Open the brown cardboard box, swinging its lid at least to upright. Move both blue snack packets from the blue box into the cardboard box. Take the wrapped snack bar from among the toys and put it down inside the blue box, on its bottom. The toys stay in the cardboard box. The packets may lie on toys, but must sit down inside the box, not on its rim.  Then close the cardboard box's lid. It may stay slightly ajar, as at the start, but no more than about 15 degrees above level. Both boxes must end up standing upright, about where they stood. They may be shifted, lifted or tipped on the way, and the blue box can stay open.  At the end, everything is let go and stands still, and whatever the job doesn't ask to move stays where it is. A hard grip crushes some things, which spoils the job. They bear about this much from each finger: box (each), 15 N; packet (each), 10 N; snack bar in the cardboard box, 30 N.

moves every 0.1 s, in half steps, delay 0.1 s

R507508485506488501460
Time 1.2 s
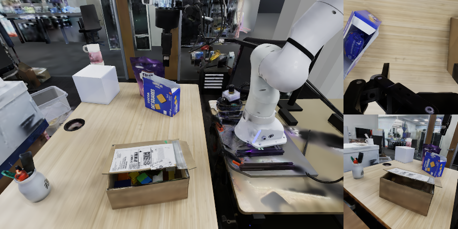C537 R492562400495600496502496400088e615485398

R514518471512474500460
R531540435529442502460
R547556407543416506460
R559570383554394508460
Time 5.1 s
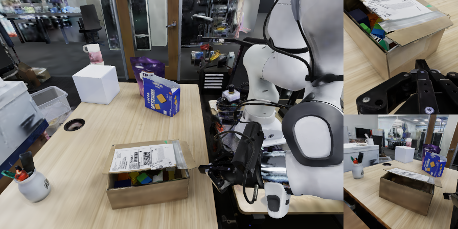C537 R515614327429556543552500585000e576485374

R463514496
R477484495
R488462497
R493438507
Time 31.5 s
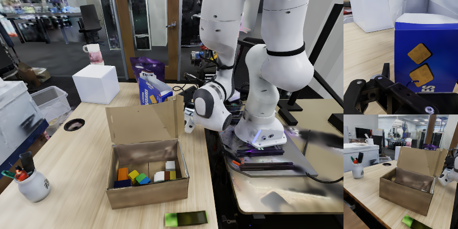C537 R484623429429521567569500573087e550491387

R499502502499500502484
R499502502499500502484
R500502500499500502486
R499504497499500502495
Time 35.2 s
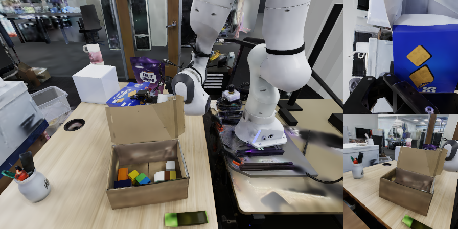C537 R452615418412525540528596502071e553489394

R493464512491502506500
R494464513
R497466512
R497466512
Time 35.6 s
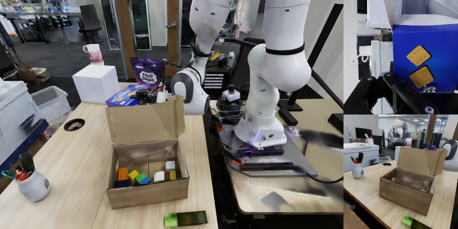C537 R451615418412525540526597497071e553489394

R497466512
R497468512
R499474509
R502484504
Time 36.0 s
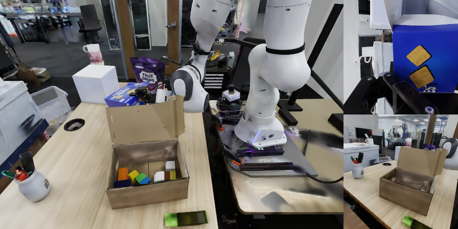C537 R450612420412524540524597496071e555488395

R506496499
R507504497
R507506497
R503506499
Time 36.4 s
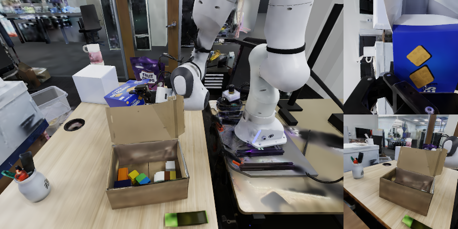C537 R451611420411524540525597498071e557487395

hold
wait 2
R497488501
R496474502
R495436504
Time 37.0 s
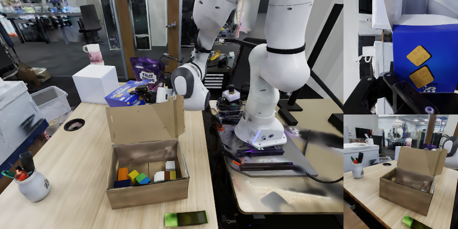C537 R451611420411524540525597498071e558486395

R493402507498500503500
R494362506
R497332505497502505500
R503324480
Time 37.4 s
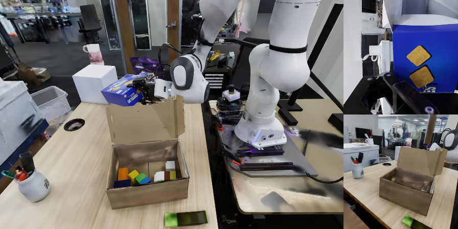C537 R449596420411522539524597499071e571483396

R510328457498506503500
R518352415498506503500
R520372378496506502500
R523390349497506501500
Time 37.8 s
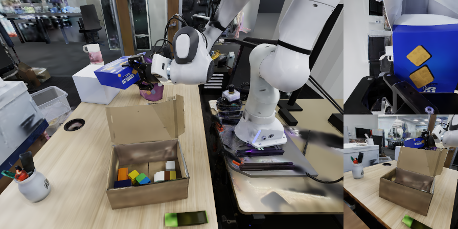C537 R449572411411520542521598498071e591480397

R525402339498506499500
R529412337
R527416340499502502500
R534438340499494502500
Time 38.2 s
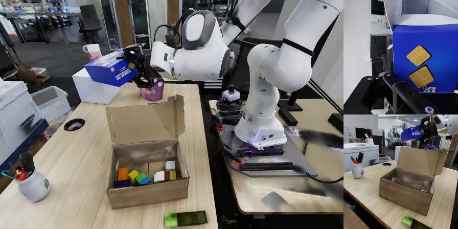C537 R453560390412521543522598498071e601481396

R540456338501488503500
R551482336501480503500
R559498334500474504500
R566508331500470504500
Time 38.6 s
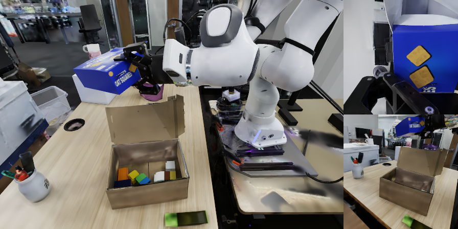C537 R460554364408519534521598501071e606482396

R569514333498470503500
R572524340495468504500
R571534344495466504500
R570564362493460503500
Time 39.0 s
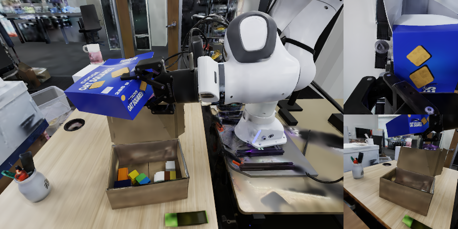C537 R472557336402517514518598508071e607482395

R570588374492456502500
R567622396488450500500
R567644408488446497500
R562644423487448494500
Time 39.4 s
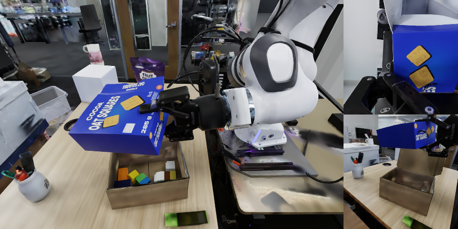C537 R481568322401515492514598511071e605482394

R557634432487454494500
R542600444488466497500
R532574452488474497500
R519542462489484498500
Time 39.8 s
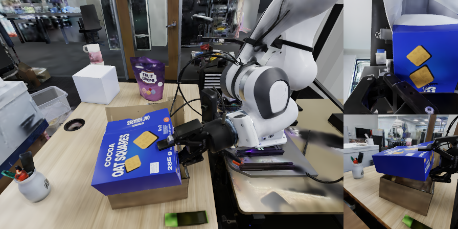C537 R489587314407517468514598513071e595481389

R511522471489492498500
R507506478491496499500
R506500480491498499500
R504498482491498499500
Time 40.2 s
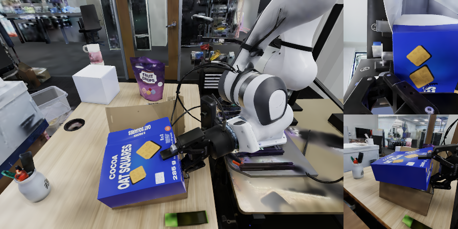C537 R490590313408518466514598513071e592481387

R503498483491498499500
R502500485493498500500
R499502490
R497504493
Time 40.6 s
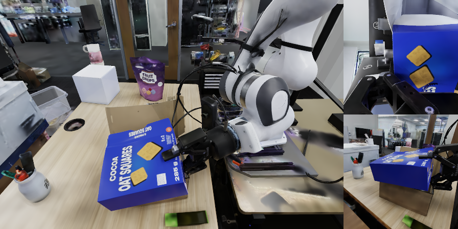C537 R491590311408516464513599510071e591481387

R497504498
R496502500
hold
hold
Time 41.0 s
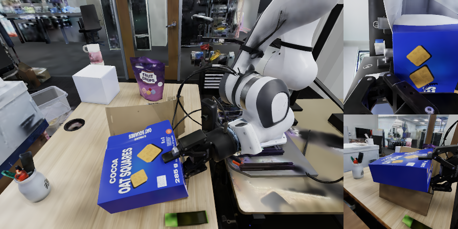C537 R491590310408516464514599509071e590481386

hold
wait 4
R501502503496502500500
R499504506489504498500
R497508512477506495500
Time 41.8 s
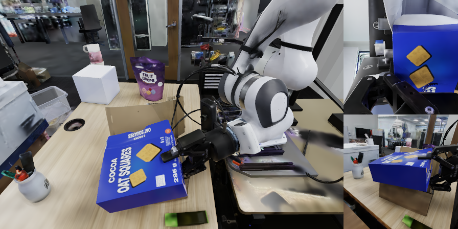C537 R490590311408516464514599508071e590481386

R496512518468508494500
R496512521462510493500
R498512522461508494500
R499508521461508494500
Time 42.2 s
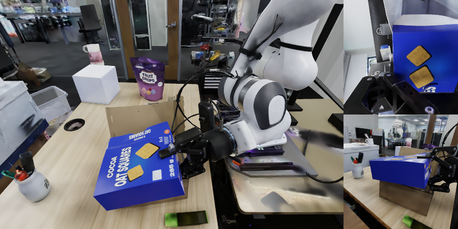C537 R489591312407513466517598490071e587481385

R499506521463508496500
R499504521465506495500
R499502521467506496500
R499502521470506495500
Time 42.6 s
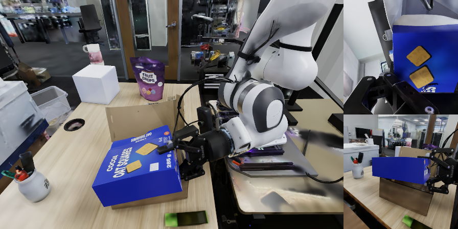C537 R488591314406509467519594472071e585482384

R502502520472506496500
R502504520473506497500
R502506523473506497500
R502508523474506496500
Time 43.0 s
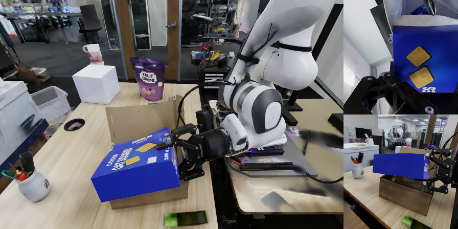C537 R488591316405506468520589458071e583482383

R501508524476506497500
R501506524476506497500
R501504524473508497500
R500502526473508497500
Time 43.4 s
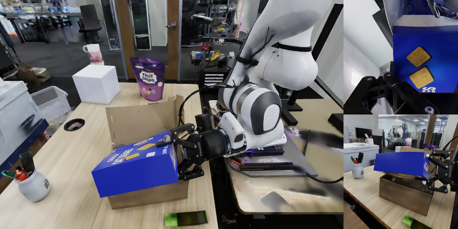C537 R487592318405505469521583448071e582482382

R502502527473508497500
R502502527479508496500
R503502525485508498500
R505502522491506499500
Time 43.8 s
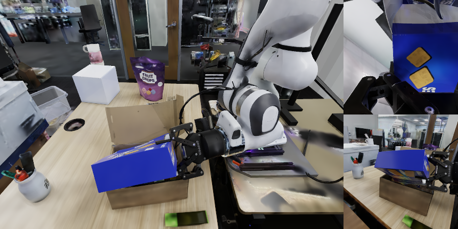C537 R486591319405502470521575437071e580482382

R506504520496506500500
R506506520498506499500
R507508519
R507508519
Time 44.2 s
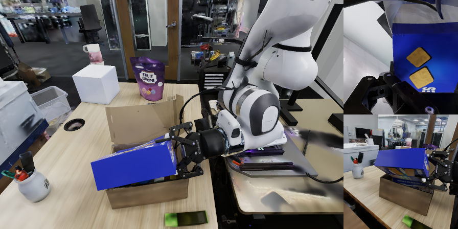C537 R486591320404501471521573435071e580482382

R507506516
R504504512
R501502506
hold
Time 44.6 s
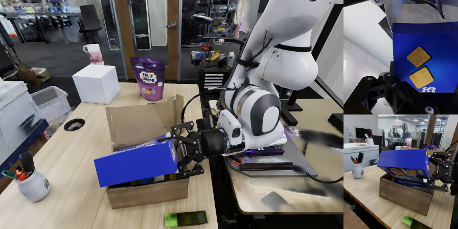C537 R487592321404502473520573435071e580482381

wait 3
R501494498
R500490496
R502476489
R502462482503498499500
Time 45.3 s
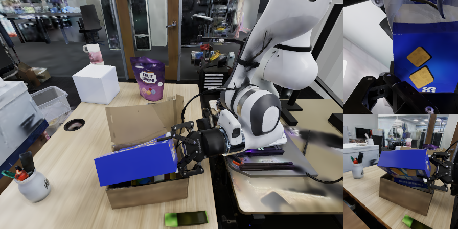C537 R487592322404502473519573435071e581482382

R505446473506498501500
R505436465512496500500
R507432462513496501500
R507434459514496500500
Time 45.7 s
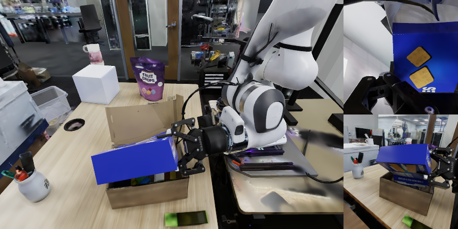C537 R487586319404501473519574436071e586481384

R507446467514496500500
R505458473513496499500
R504472482510496499500
R502484485507498497500
